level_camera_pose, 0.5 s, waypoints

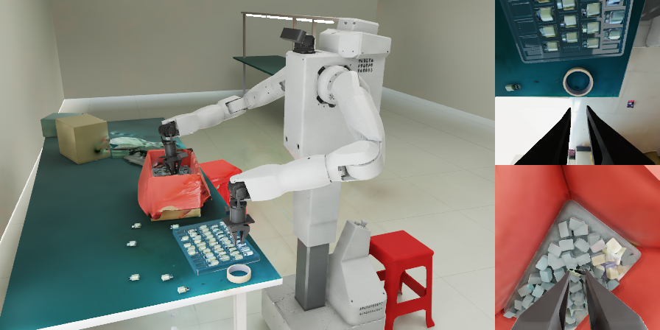R -350 768 1991, 14 98 -15, -71 -1 -71, 23. L -34 812 1412, 0 100 -1, 94 0 35, 23. Camera 951, 0 34 94, 100 0 0
R412692748514598485429499429023 L492703603500600499594500535023

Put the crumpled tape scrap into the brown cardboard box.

R413695747514598485430499429013 L492703603500600499594500535024
